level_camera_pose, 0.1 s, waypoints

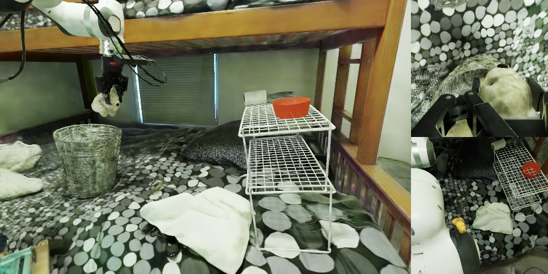R -364 120 907, -13 99 0, -43 -5 -90, 57. Camera 544, -1 30 95, 100 4 0
R409530477487599500457495410057

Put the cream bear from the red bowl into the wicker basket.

R388534490493599493488492401018
